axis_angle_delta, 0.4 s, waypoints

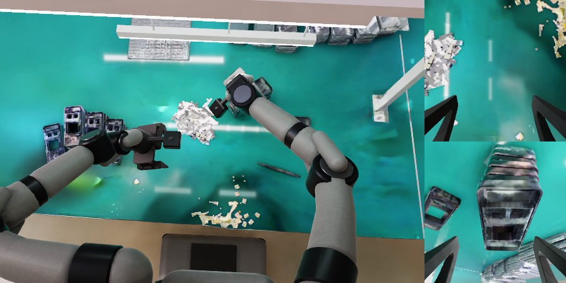R 569 -66 121, 23 -30 -92, 77 64 -1, 75. L 357 161 162, 1 -50 -87, -100 -1 0, 75. Camera 76 19 1169, 31 1 -95, 7 -100 1

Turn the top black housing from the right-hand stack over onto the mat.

right position: 0.0 0.6 -0.1; rotation: 0.78 -0.12 0.61 1.0; gripper: 7.6
left position: -0.1 0.0 -0.1; rotation: -0.58 0.81 -0.11 0.2; gripper: 7.5
